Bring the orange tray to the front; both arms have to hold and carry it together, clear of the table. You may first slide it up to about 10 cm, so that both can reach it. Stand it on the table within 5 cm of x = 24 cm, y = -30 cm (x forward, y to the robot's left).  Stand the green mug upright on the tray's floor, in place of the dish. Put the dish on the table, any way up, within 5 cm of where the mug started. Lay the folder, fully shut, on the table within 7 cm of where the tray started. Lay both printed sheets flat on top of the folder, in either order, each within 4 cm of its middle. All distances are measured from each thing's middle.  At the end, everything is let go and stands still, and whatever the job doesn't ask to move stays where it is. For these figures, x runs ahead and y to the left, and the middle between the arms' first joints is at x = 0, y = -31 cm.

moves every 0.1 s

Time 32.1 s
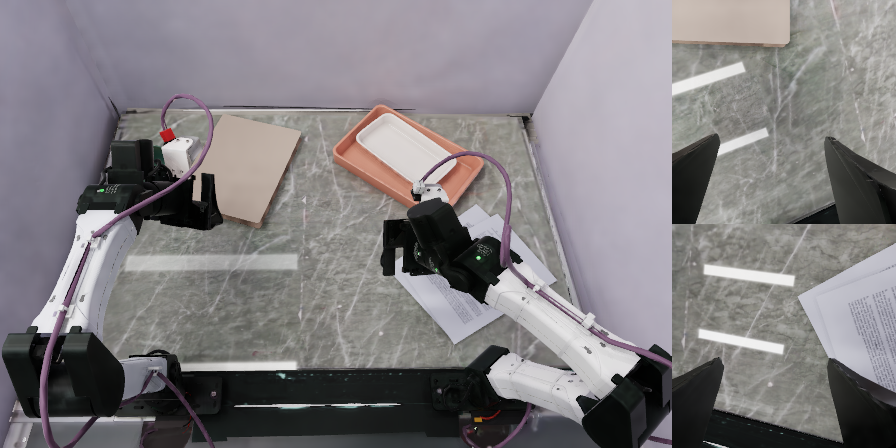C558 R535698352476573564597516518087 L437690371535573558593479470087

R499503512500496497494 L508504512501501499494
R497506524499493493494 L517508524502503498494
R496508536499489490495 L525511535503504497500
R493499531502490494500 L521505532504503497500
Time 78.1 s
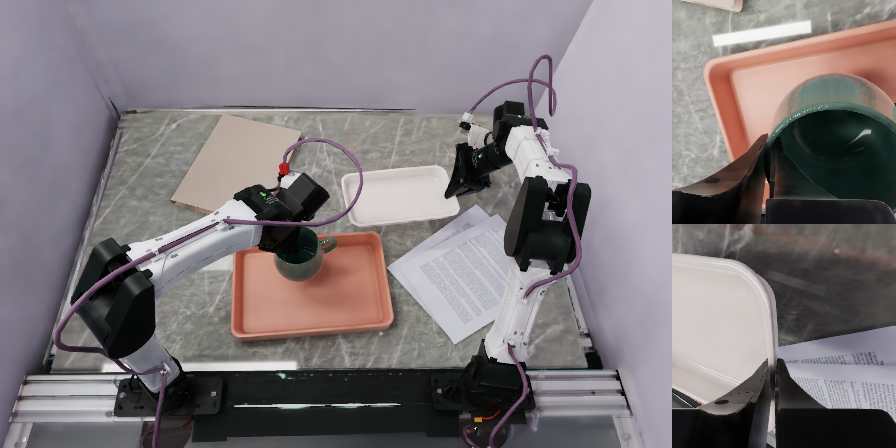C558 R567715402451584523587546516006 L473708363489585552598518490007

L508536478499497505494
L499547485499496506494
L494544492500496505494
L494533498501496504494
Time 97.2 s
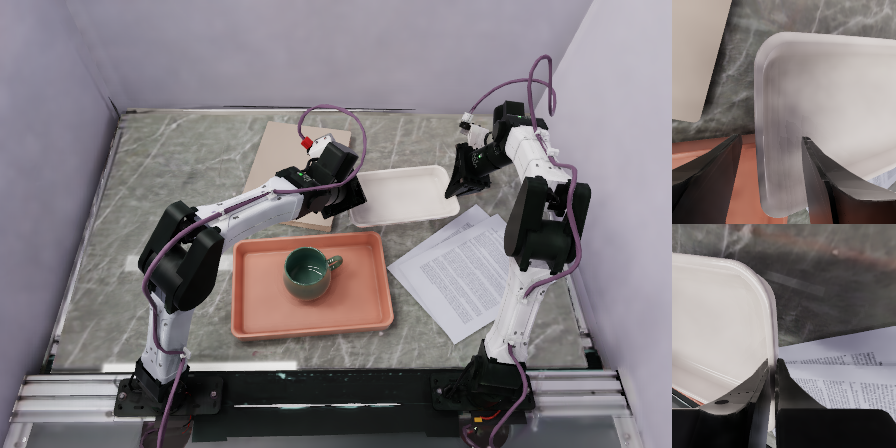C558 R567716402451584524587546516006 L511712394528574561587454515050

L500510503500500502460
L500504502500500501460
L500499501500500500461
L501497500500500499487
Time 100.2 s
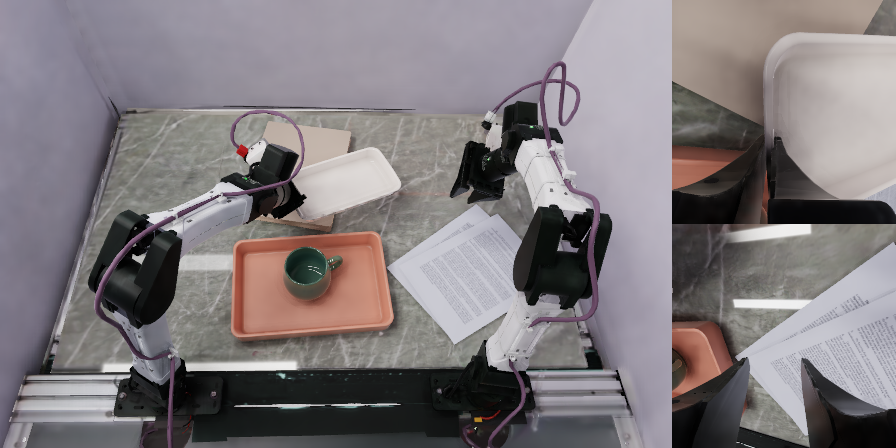C558 R572705395472588538594533493045 L479714395511576564582456537007

R510501508508518488508 L460493503504485499494
R510504506506517489507 L462496500503485499494
R511503504507518489506 L454498500503484499494
R512501507508518488505 L449497503503483500494
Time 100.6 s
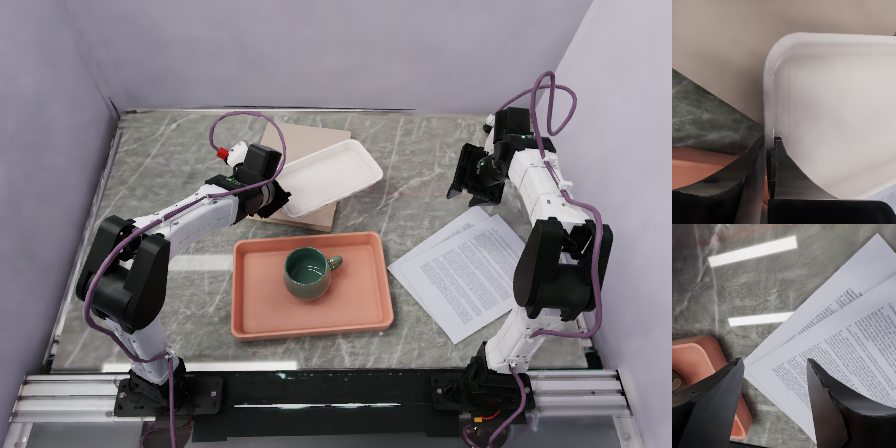C558 R571706393484589544595526482054 L469714396505575566577455545007

R513502505508520488500 L445498502503484500494
R511500507507516490500 L458497501504487500494
R512500509507516490505 L459497500504488500494
R513501508507517489505 L458498500504488500494
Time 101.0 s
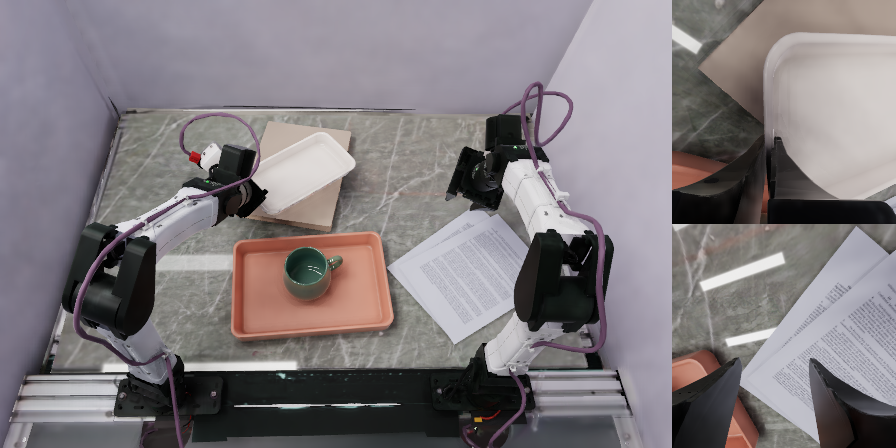C558 R572706391495588548594520472058 L457715397497575566571455554007

R512503504507519488500 L451499501503487500494
R511501505506515490500 L460499500503489500494
R513499506507516490500 L460498500503490500494
R514498507508517489500 L461499498503490500494
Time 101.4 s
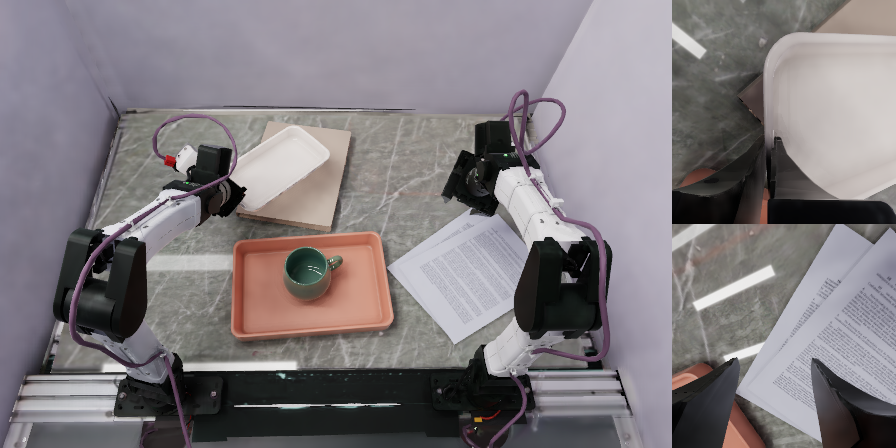C558 R572707390506587549591515462060 L444715398490574566565454561007

R514501503508519488500 L454500498503489500494
R512500504507516490500 L462499498502491501494
R513499505507517489508 L462500498502491501494
R515498505508518489508 L463500498502492501494
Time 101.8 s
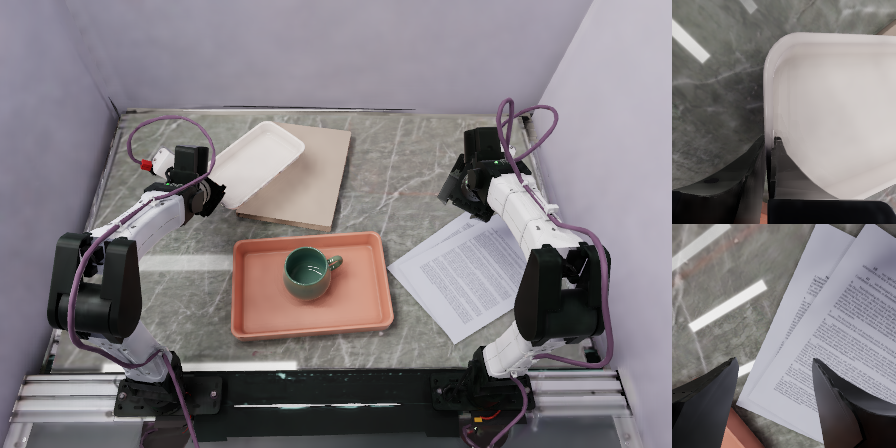C558 R572708388518585550588510453064 L433716399484574565558454567007

R514500502508520487507 L456501498502491501494
R513500502507516489500 L462501497502492501494
R514498503508517489505 L462501497502491501494
R515498503508518489500 L463501497502492501494
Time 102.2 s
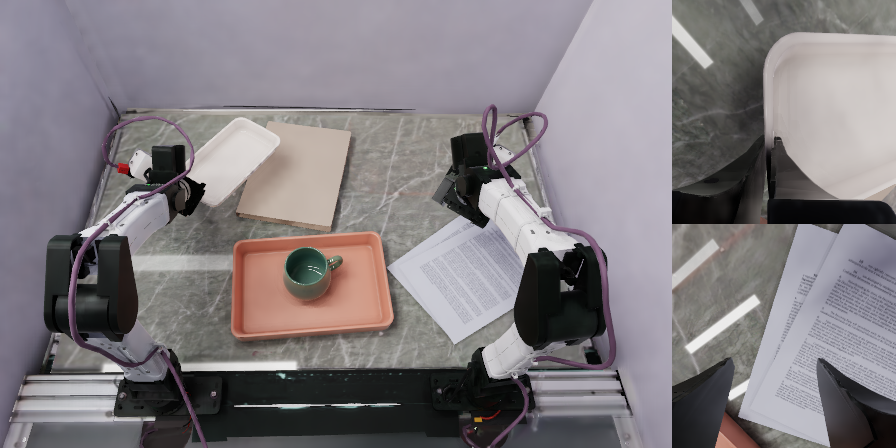C558 R572708387527582550583506445069 L421716399478574564552454572007

R515499500508520487500 L457502497502491501494
R513498502507517489500 L464503496502492501494
R514499499507518488505 L463504496501490501494
R516500497506520487505 L464506497501490500494
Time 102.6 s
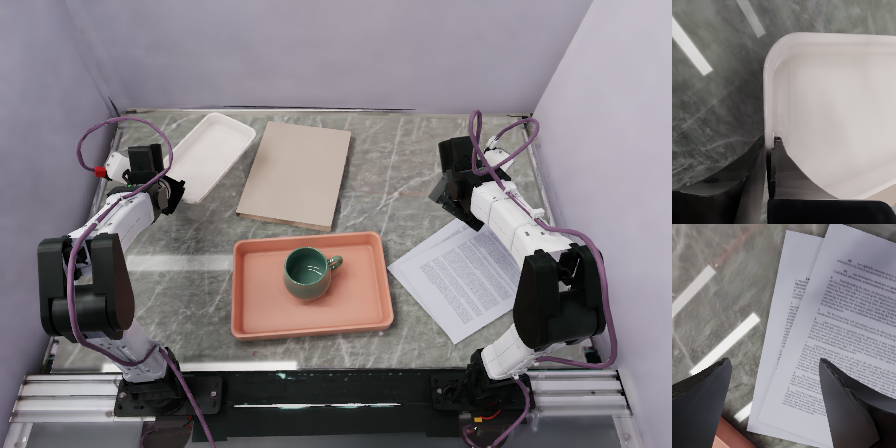C558 R571708387537578550577505436073 L410715400472573563545452575007

R516502494505520486500 L462508497500489500494
R516504492505522485505 L454510498500488500494
R517505491504523484505 L453513500500489500494
R517507492503522484500 L458512502500491500494
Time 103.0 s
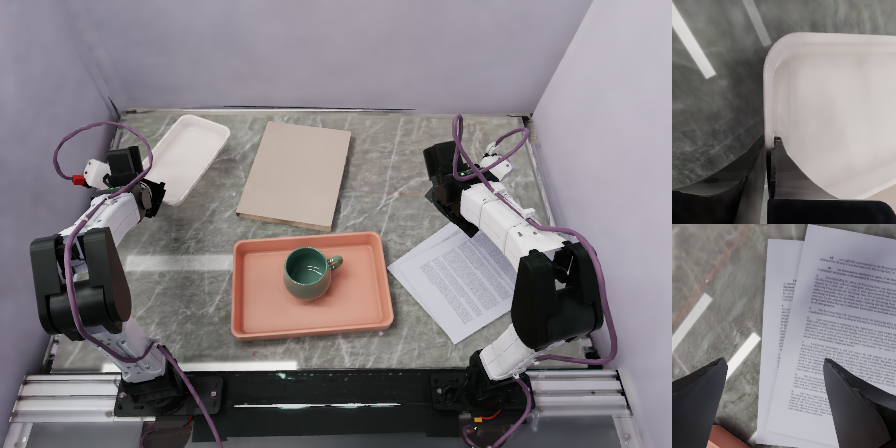C558 R571708384551572547565502424080 L397718398465574558535453581007

R517505495502517486500 L464511504501493501494
R516500499503512489500 L471507506502495501494
R515495503504509491500 L477505508503497501494
R513495505503506491500 L481504508504498501494
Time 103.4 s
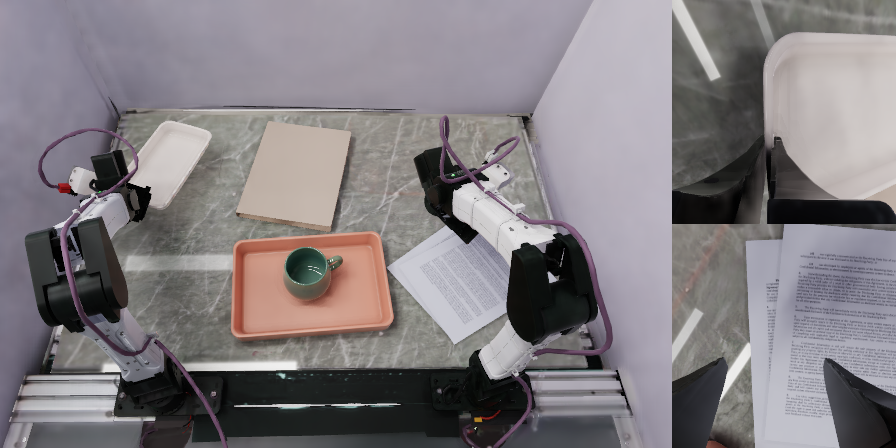C558 R573710382558570542559500419080 L388722398462574555530454583007

R512495505503505492500 L483503508504498501494
R512495505502504492500 L485502507503498501494
R510496505502503493500 L487502506502499501494
R508497504501503494500 L487503505
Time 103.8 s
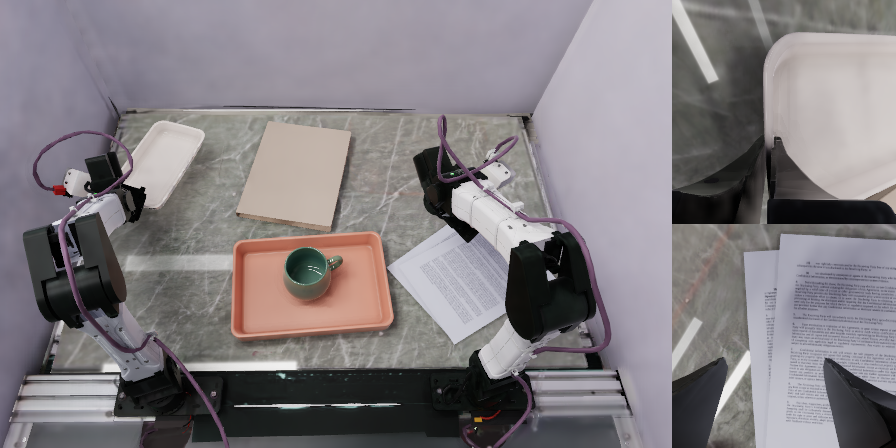C558 R574709383562567541557499417080 L385724398461574555529453584007

R506498502501502495500 L487502505502499501494
R504498501501501497500 L486502505502498501494
R502499500 L489500505503498501494
L492499505503499501494
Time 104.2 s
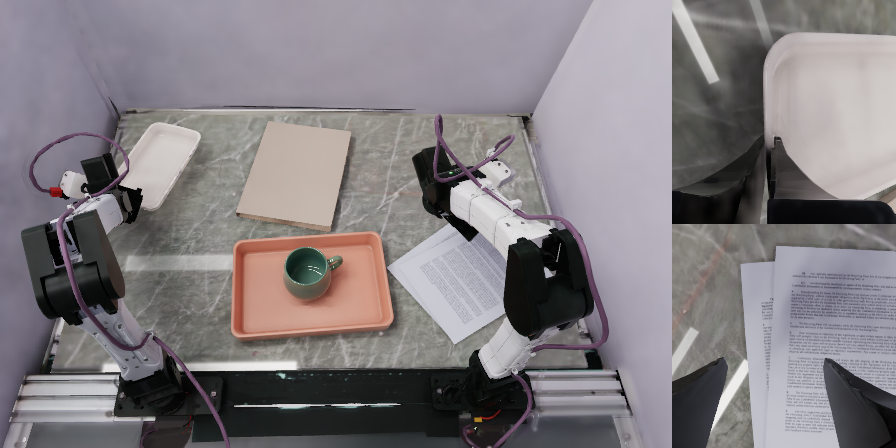C558 R576709383565564541555497417080 L383725398460574554528453584007

L494498505
L495498504
L495499503
L495499502
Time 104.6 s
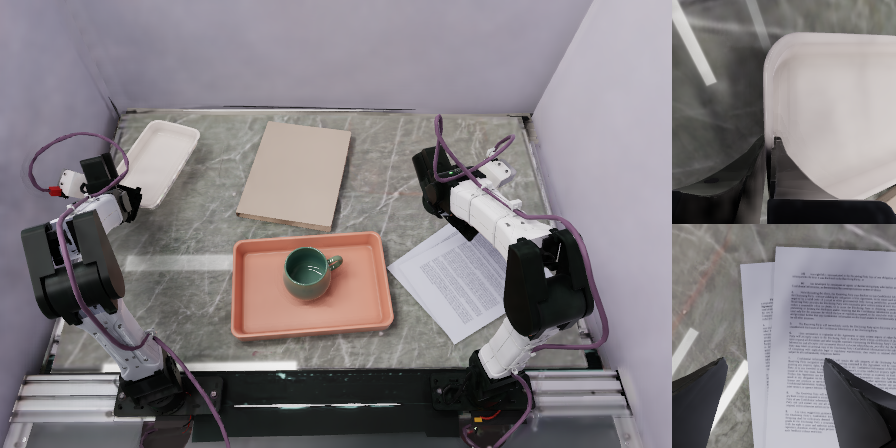C558 R576709383565564541555497416080 L383725399460573555528452583007

L496500502
L497500501
hold
hold
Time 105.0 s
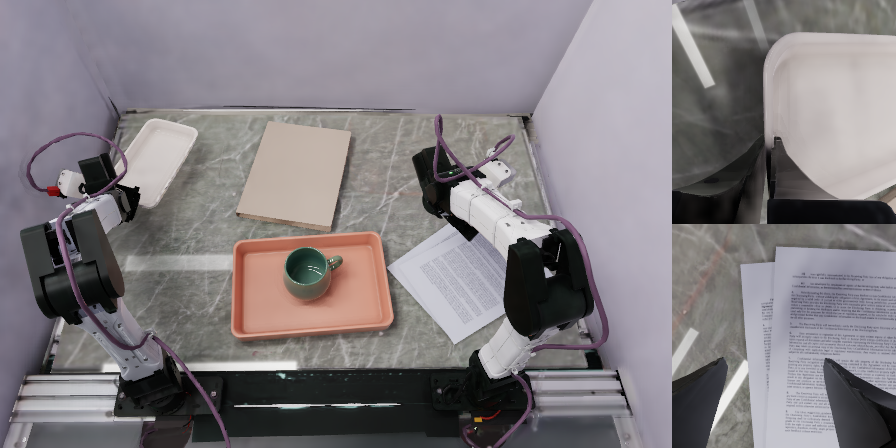C558 R576709383565564541555498416080 L381725399460572556528451583007

hold
R491513501 L500514500
R483526502 L500528500
R481530502 L501533499
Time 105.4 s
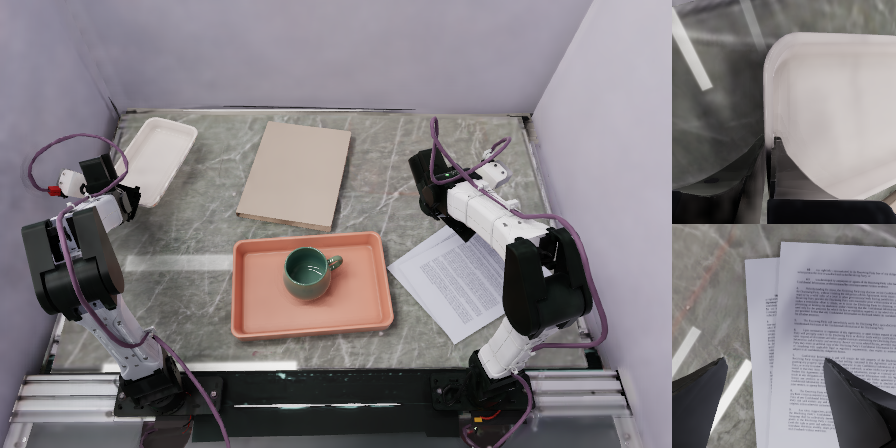C558 R573711384564564542556498417080 L381727401459571557528450582007

R479539504 L502534495
R480541505 L503529492
R484533505 L502518494
R489534503 L502511495
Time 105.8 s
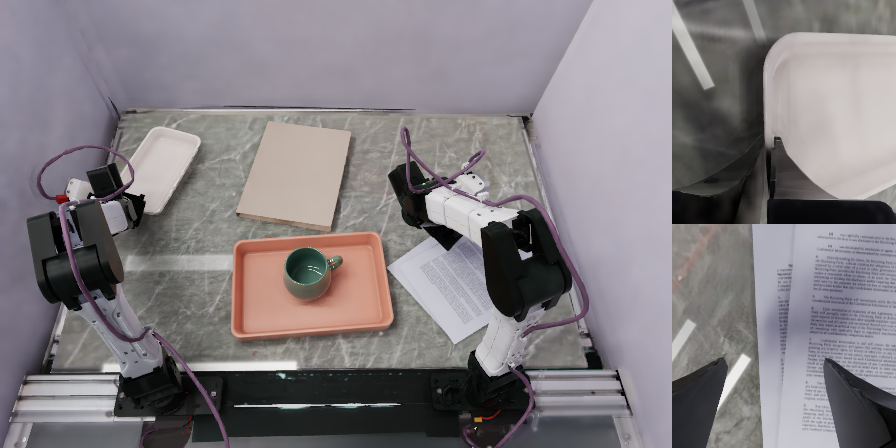C558 R567722385563566541557496418080 L381734401459572557528451582007

R495534503 L503508494
R499533503 L503508493
R500532502 L504509491
R500525502 L504510490497500499528
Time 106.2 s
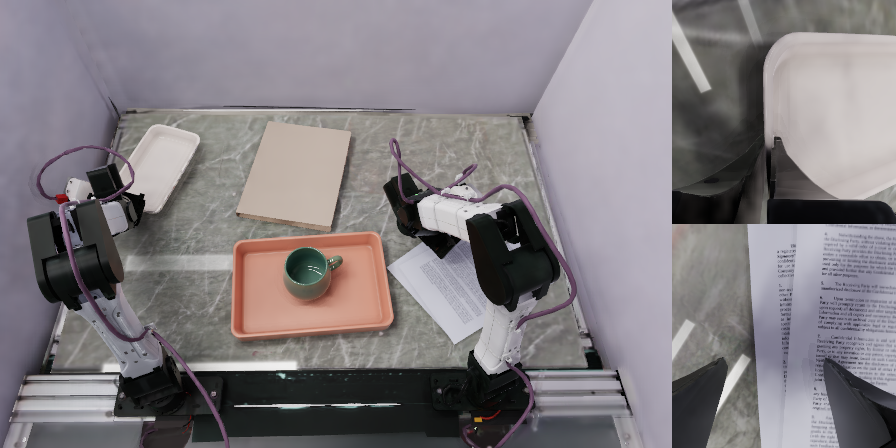C558 R566731384564566540556496417080 L380734402459570558529450582007

R500520503 L504510491497500499528
R500515503 L503493486497500500524
R501513501 L503483475495499499500
R501511500 L503471467495499499500
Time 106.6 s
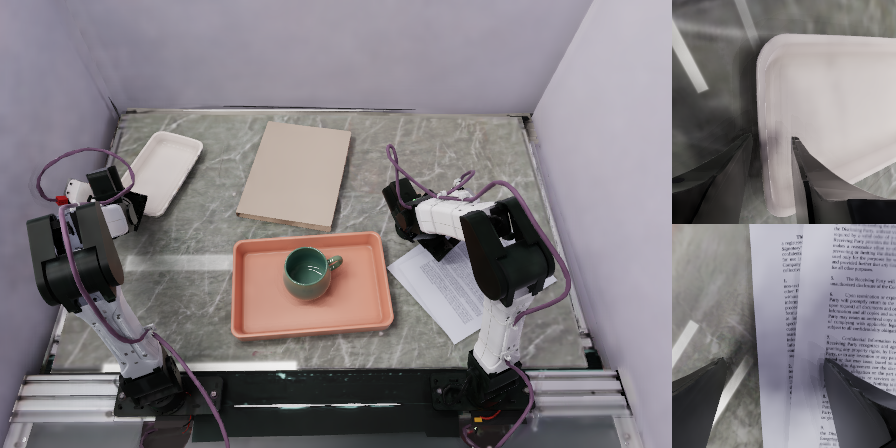C558 R565735385563566542556499417080 L381731400459569560529448580034

R502509499 L502471470495499499500
R502509499 L507471470494501499500
R502510498 L514479469491503498500
R502511498 L517486468489504498500
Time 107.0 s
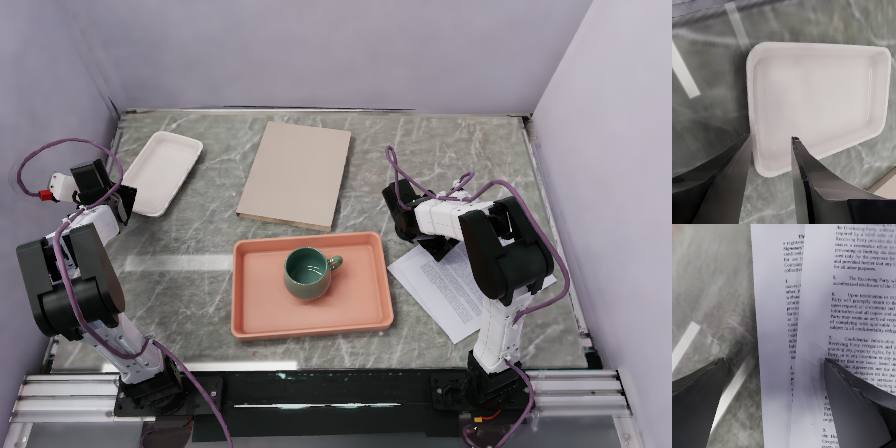C558 R565736386563565542556499417080 L381718396458566562529445578034

R502511497 L522491477491511501500
R502511497 L527499488492518504500
R502511497498500499460 L536508497493524505500
R502510497498500499460 L543512503493528506500
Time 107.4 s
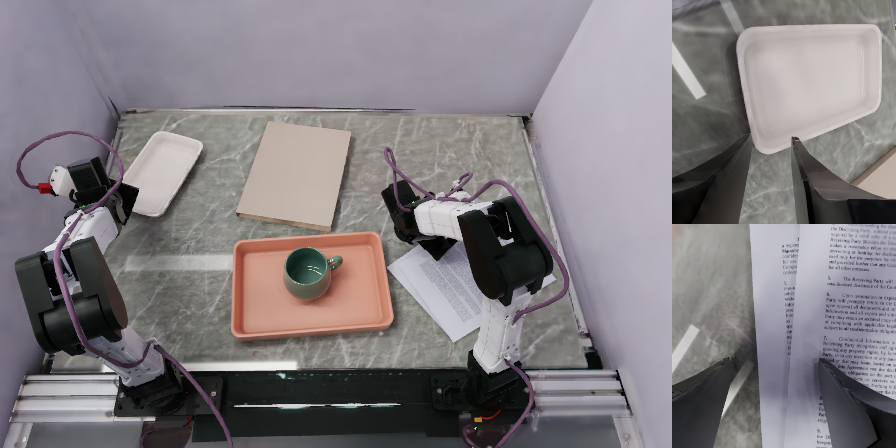C558 R566736385565563543556498417057 L386714395464565566540447574034

R501511497498500500460 L548508510496530508500
R498511499498500502460 L548504514498531509500
R498510499498500502462 L546504515499531509500
R499511496497500502477 L545507515499531509500
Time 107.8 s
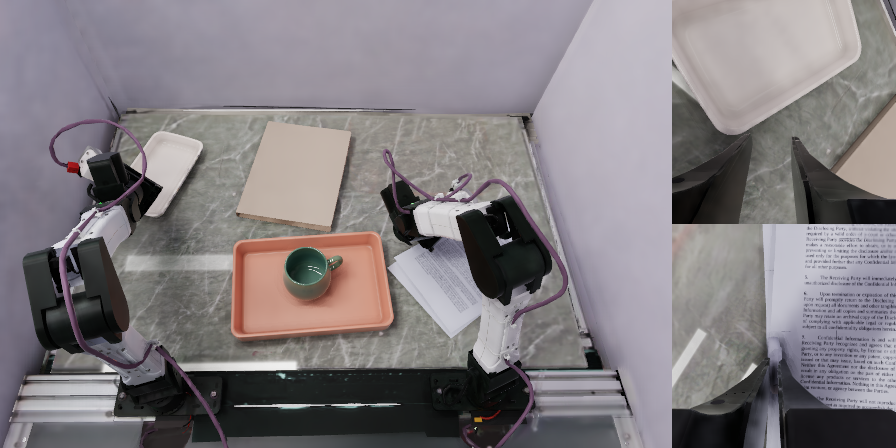C558 R565736387564562545556502417009 L399713401479561576563449559034

R501510492495500501493 L545508515499530509500
R501510491494500500493 L545508517499531509500
R501510491494500500493 L546503519500531509500
R500509491494500500493 L545499521501531510500
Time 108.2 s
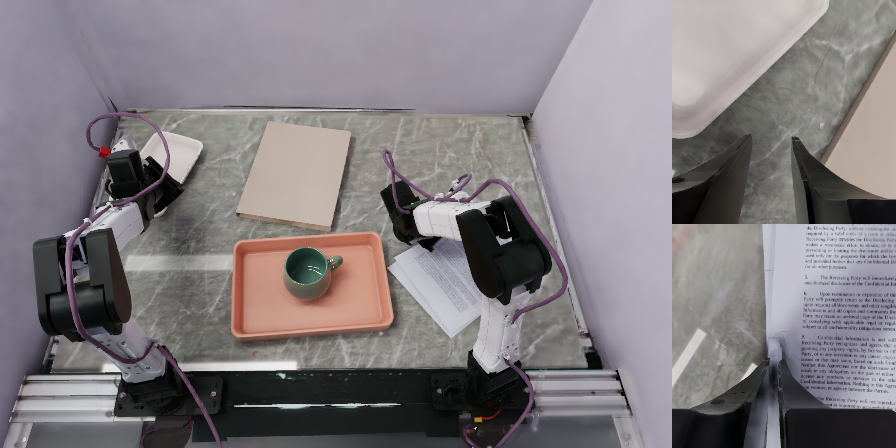C558 R565736387564562545556502417009 L411715405496560580579453539034

R501496491494500500493 L544495523503531510500
R501482491494500501493 L545494523503531510500
R503468488496500502493 L539497519503530509500
R505455486498500503493 L534499515502529509500
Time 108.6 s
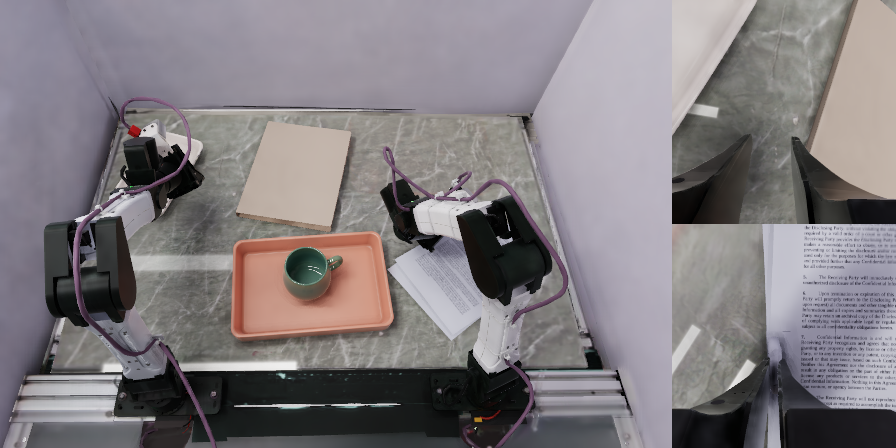C558 R565735385564564543557498418009 L422713412513556582590459514034

R506451487501500503493 L526500509501524507500
R508443490505500503493 L525501508501522507500
R510443489505501502493 L527503507500522506500
R512442487505501502493 L530505507499523506500
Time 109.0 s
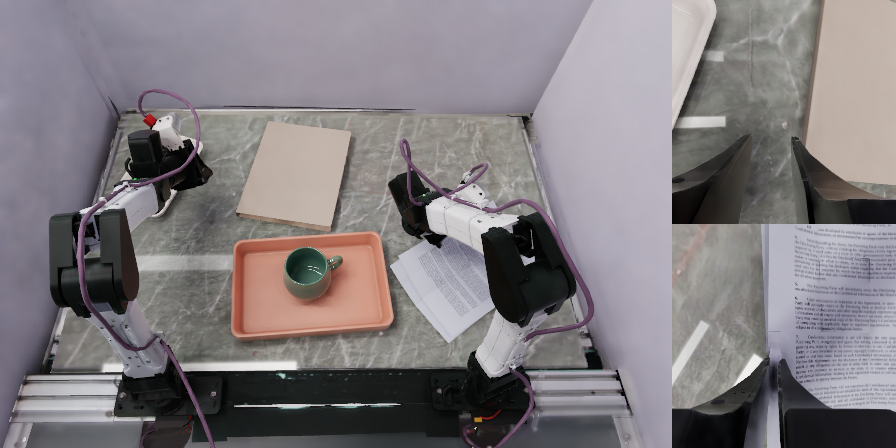C558 R566723382561565545557503418009 L427712416525554581593464496034

R513439486505500502493 L537512510499523506511
R513437487506500502493 L543518512498523506511
R512436488506500502493 L548524513498523506509
R509451491504500501493 L537519508497517505500
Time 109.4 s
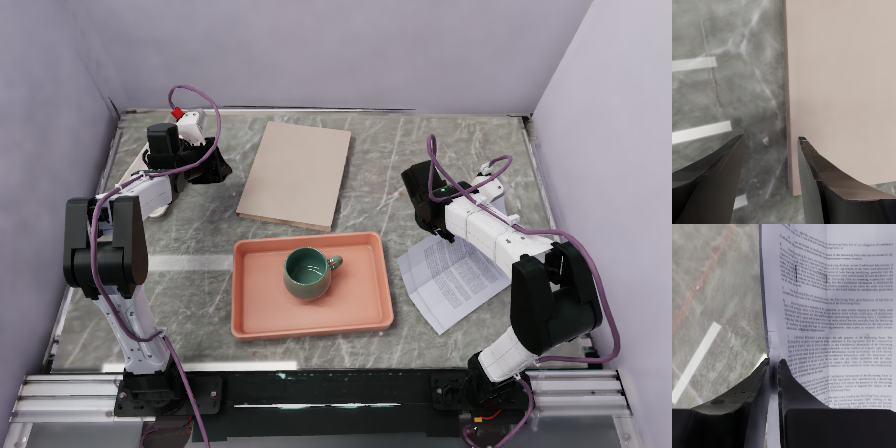C558 R569709379559565547556510417009 L437717421537554576592468478044

R510452489504499501493 L531517507498517505510
R511451487503499501493 L527515507500517505509
R513444485504499502493 L529517510500520506507
R513435485507500502493 L526518504499516505500
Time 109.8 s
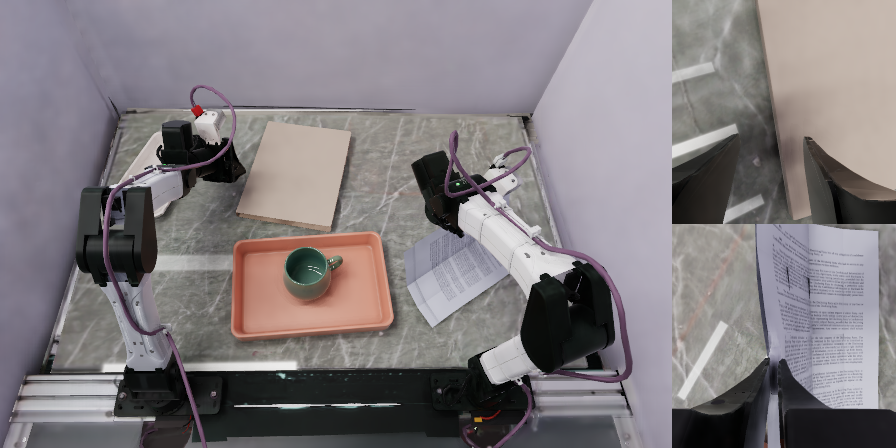C558 R571698377558565549555513418009 L443721425544554572590473465053

R513435484507500502493 L520513498498512503500
R513442482505499501493 L513507494497508502500
R512455484 L509503495497506501500
R511461484502499500493 L508503495497505501500
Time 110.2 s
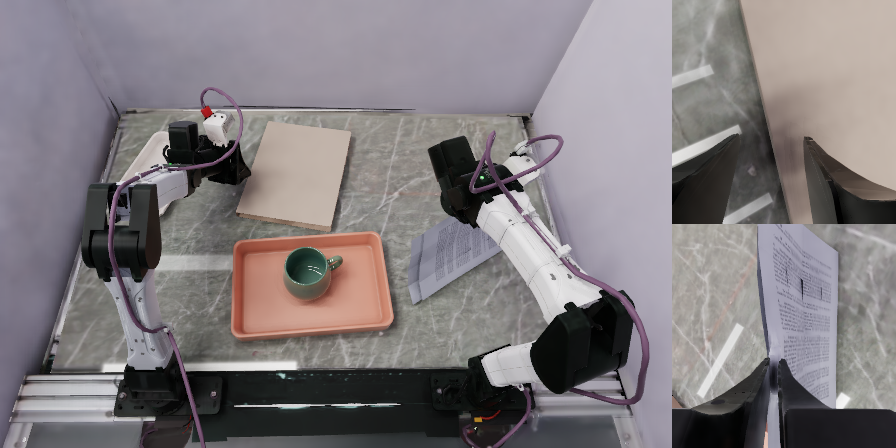C558 R573685375556564553555519418009 L445722425547554570588475460053

R510465485 L508503495496504501500
R509465486503499501493 L508504495496503501500
R510465487504500501493 L507505495496502500500
R509467488504500500493 L504506495497502500500
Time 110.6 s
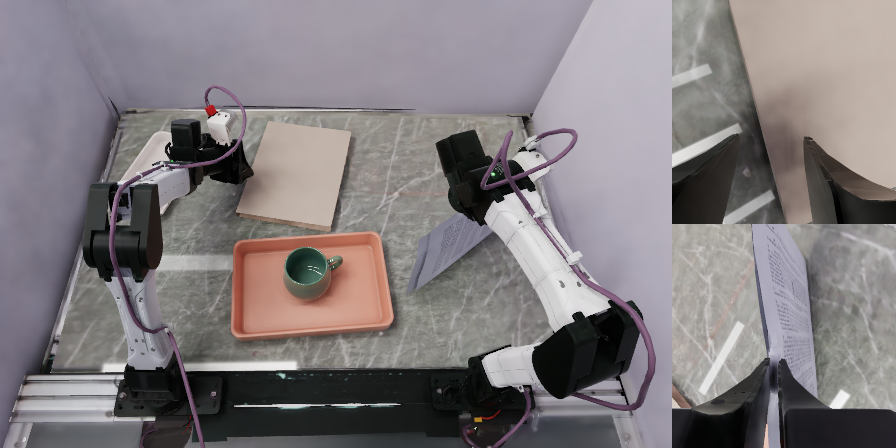C558 R574680373555565553554520419009 L447722425549555567587475458053

R508470489504500500493 L501506497
R507473490503499500493 L499504499
R508474490503499500493
R508473490504499500493 L498498501
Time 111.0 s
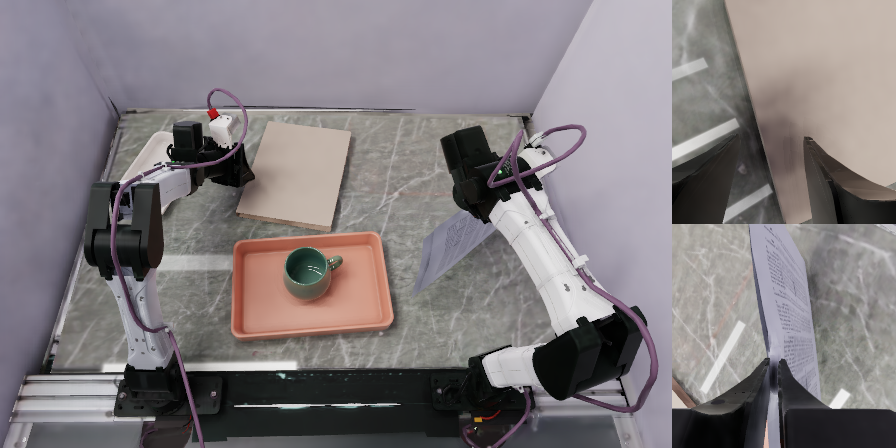C558 R574677372555565553554521419009 L448724424549557566587474457053

R508472490505500500493 L498498502
R507475491504500500493 L498498502
R506478491504500500493 L499498502
R506481492504500499493 L499498501
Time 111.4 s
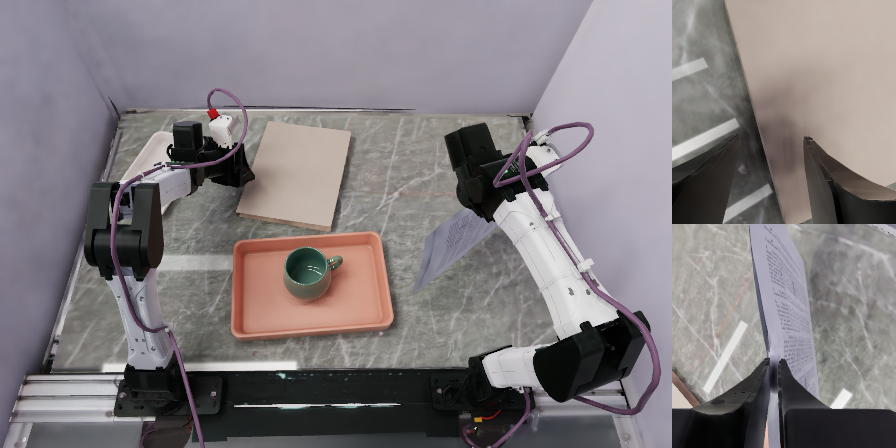C558 R575675371554565553554522419009 L448724424550557566587474457053

R506482493504500499493 L499498501
R506482493504500499493 L499498501
R506482493504500499493 L499498501
R506483494504500499493 L500498501
R505487496 L500498501
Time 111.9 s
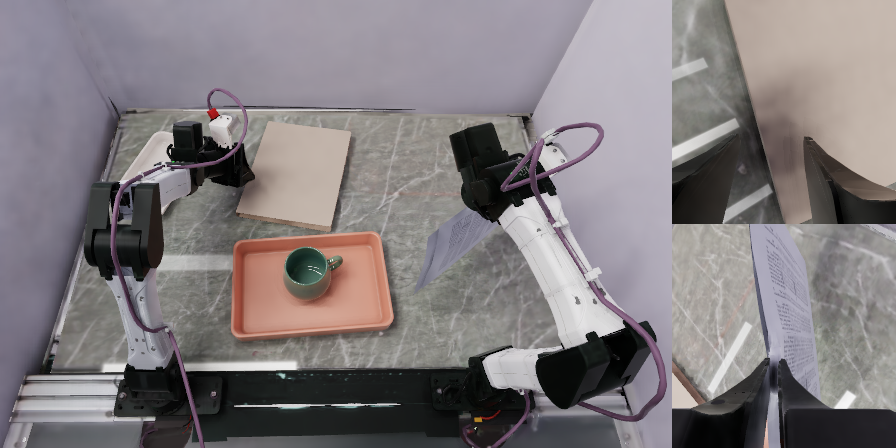C558 R575671370553563556555525420009 L448724424550557566587474457053

R504494498 L500498501
R503500500 L500498501
R502502501
R502502502
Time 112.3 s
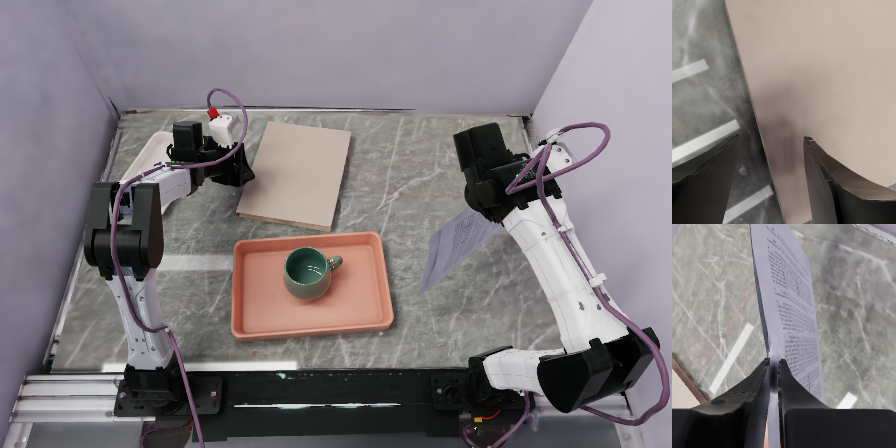C558 R576670369553563556555525420009 L448723424550556566587474457053

R501502502
R501502502
R500502502
R500502501
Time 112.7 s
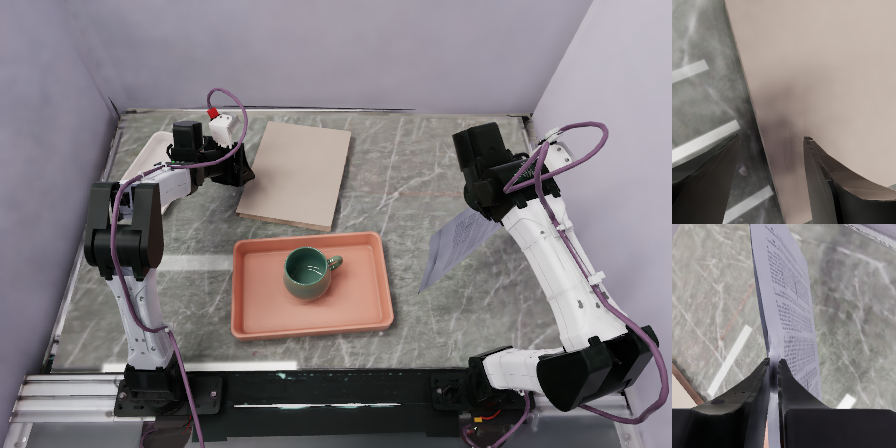C558 R576670369555562556555524420009 L448723424550556566587474457053

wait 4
L500510500
L500521500
L500526500
L500534497
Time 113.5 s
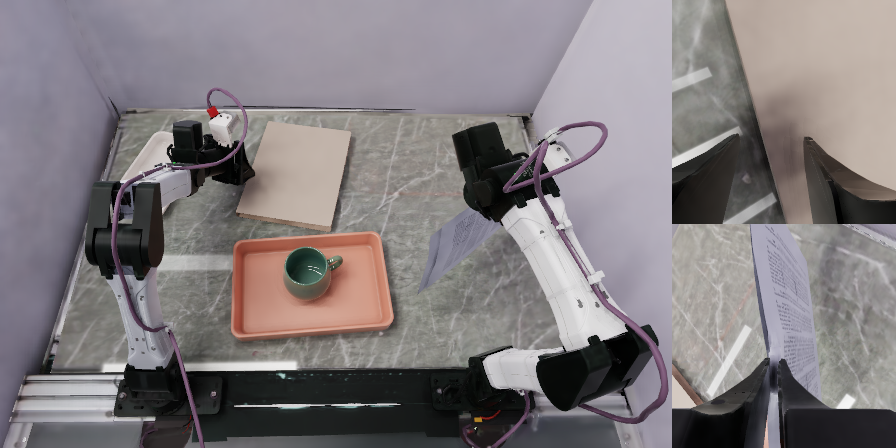C558 R576670369555562556555524420009 L448724426550554568587476456053

L500535494496499500500
L500530493496499500500
L500521494497499500500
L499517495497499500500
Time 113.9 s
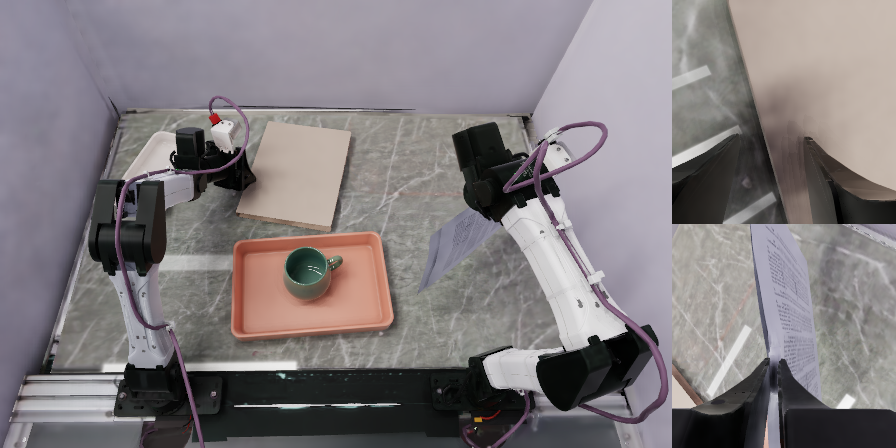C558 R576670369555562556555524420009 L448728426550554568587475456053

L507516493496499500500
L515518491496499500500
L522518488495498500500
L527519486495497501500
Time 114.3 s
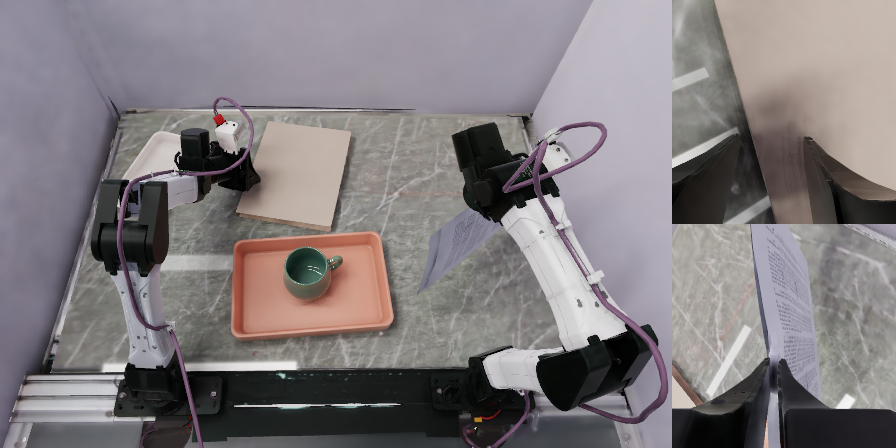C558 R576670369555562556555524420009 L452729425551554567586475456053

L529518486496494501500
L528515487497492501500
L533515484495491501500
L538515482494490501500
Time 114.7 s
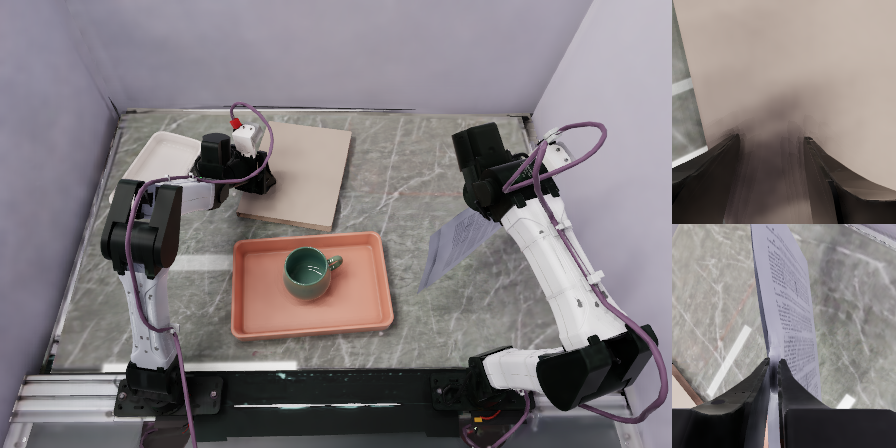C558 R576670369555562556555524420009 L462729424548552571588476458054

L540515481493490501500
L539516482493489501500
L534516485493488501500
L527516488493488501500
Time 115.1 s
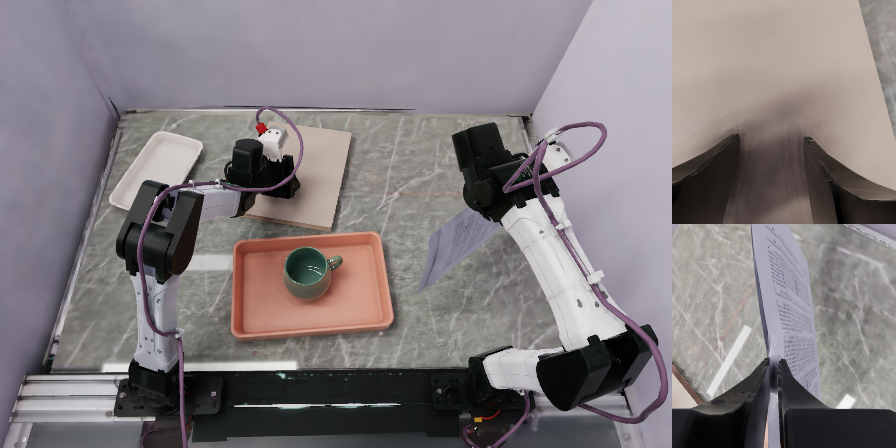C558 R576670369555562556555524420009 L476729421545552573589475463054

L521516491493489501500
L511516495494491502500
L508515497494492502500
L507516498494492503500
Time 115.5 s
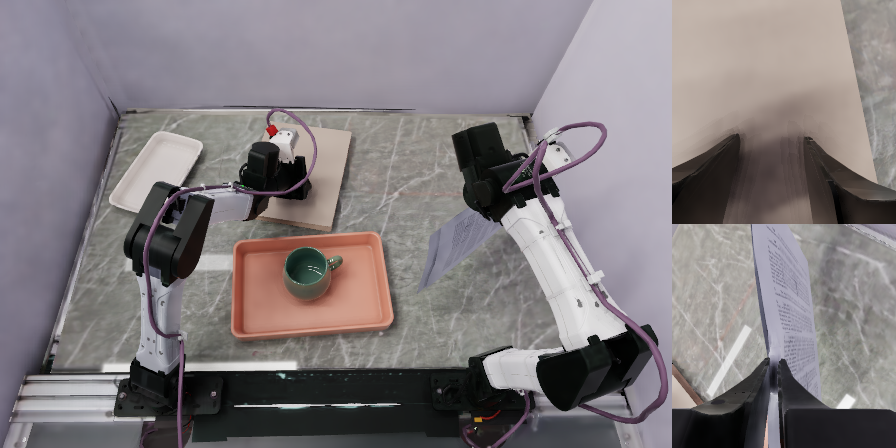C558 R576670369555562556555524420009 L482728420542552574591474467054

L508517497495493503500
L509516496495494503500
L508516496495495503500
L506516497495495503500
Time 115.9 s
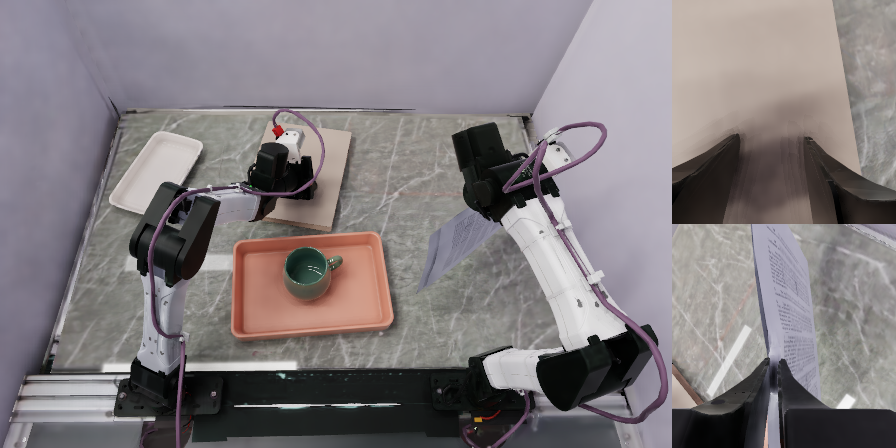C558 R576670369555562556555524420009 L485728420540552575592474470054

L506515498495495503500
L505516497495495503500
L503516497495495503500
L501516496495496503500
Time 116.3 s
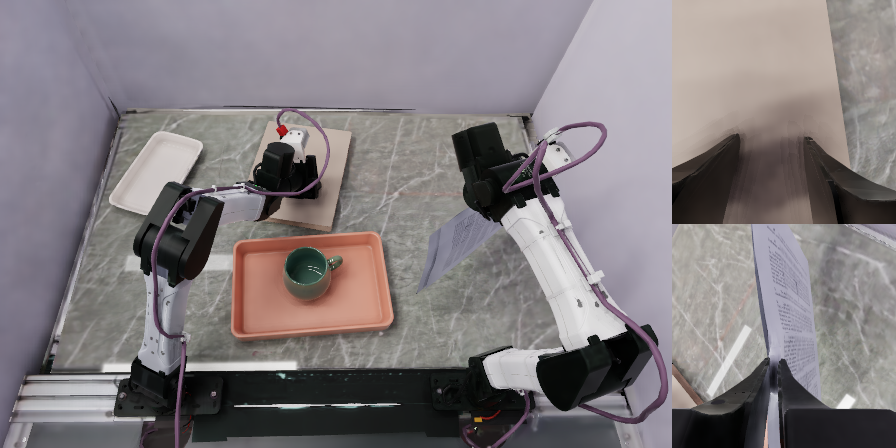C558 R576670369555562556555524420009 L487728420539553576592473472054

L498516497495496503500
L498516497495497503500
L498516496496497504500
L498516496496497504500
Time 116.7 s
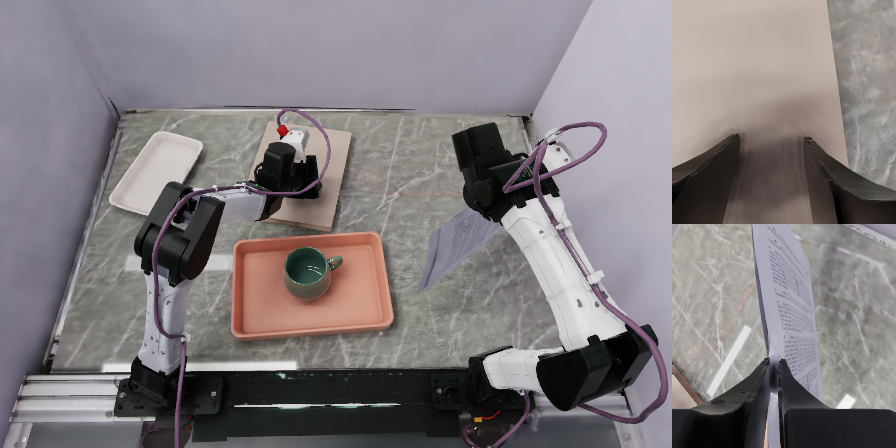C558 R576670369555562556555524420009 L488728420538553576592473472054

L498515496496497503500
L497513496496498503500
L497510496497499502500
L497509496497500501500
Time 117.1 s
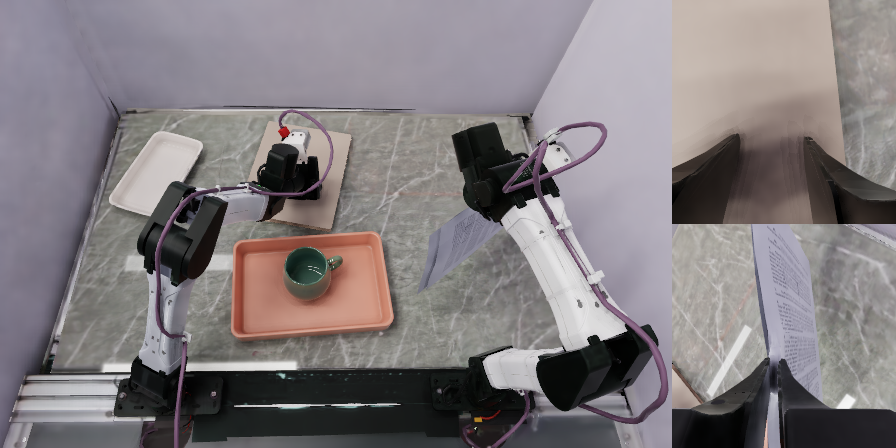C558 R576670369555562556555524420009 L488730420535554576593475475054

L497508496497500501500
L498508496497500501500
L498508496
L498508496
L498508496
L498508496
L498508496
L498507496
L498507496
L498507496
L498506497
L498506497
L499506497
